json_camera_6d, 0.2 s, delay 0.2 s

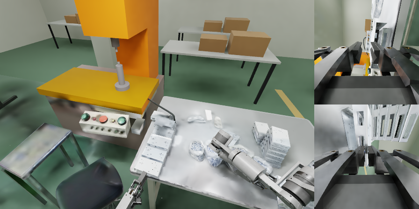R 563 401 697, 83 55 -8, 35 -63 -69, 7. L -66 367 761, 46 -58 67, 8 78 62, 20. Base. Camera 828, 0 -79 -61
{"right": {"position": [0.563, 0.401, 0.697], "rotation": [0.431, -0.549, 0.716, 0.353, -0.628, -0.694], "gripper": 0.007}, "left": {"position": [-0.066, 0.367, 0.761], "rotation": [0.882, 0.232, -0.409, 0.081, 0.782, 0.618], "gripper": 0.020}, "base": [0.000, 0.000, 0.000]}

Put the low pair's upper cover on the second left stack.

{"right": {"position": [0.545, 0.336, 0.728], "rotation": [0.130, -0.665, 0.736, 0.485, -0.604, -0.632], "gripper": 0.000}, "left": {"position": [-0.032, 0.284, 0.747], "rotation": [0.406, 0.458, -0.791, 0.175, 0.810, 0.559], "gripper": 0.022}, "base": [0.000, 0.000, 0.001]}
